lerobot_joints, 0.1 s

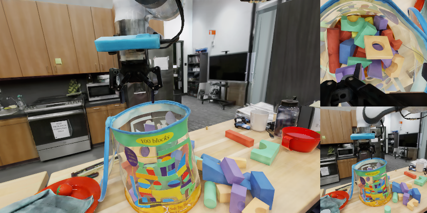R joints 8 12 31 -92 -6 105 79, 507 373 332, 0 3 -100, 64 77 3, 88. Camera 113 556 437, 80 -53 -27, -57 -82 -7
{"j1.pos": 8.1, "j2.pos": 12.2, "j3.pos": 31.2, "j4.pos": -92.2, "j5.pos": -5.9, "j6.pos": 105.0, "j7.pos": 79.3, "grip.pos": 100}

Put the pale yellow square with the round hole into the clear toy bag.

{"j1.pos": 8.2, "j2.pos": 12.3, "j3.pos": 31.1, "j4.pos": -91.9, "j5.pos": -6.9, "j6.pos": 103.5, "j7.pos": 79.5, "grip.pos": 100}
